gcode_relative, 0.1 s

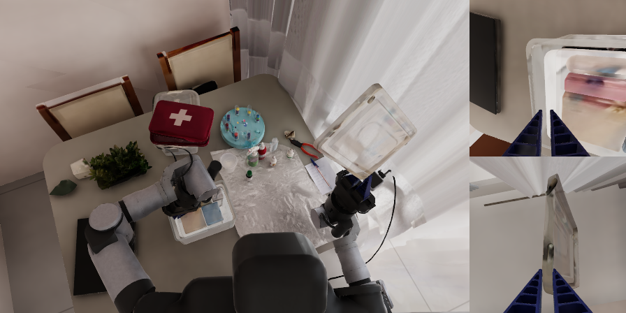R 314 -290 505, 11 -12 99, 87 48 -3, 14. L 331 232 128, -11 35 -93, 27 -89 -37, 11. Camera 18 52 1320, 40 -2 -91, -5 -100 0

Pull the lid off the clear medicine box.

T1 G91 G1 X0.0 Y0.0 Z0.0 A0.0 B0.0 C0.0 S0.0
T2 G91 G1 X1.0 Y2.3 Z-3.0 A0.2 B-0.2 C-0.1 S10.8
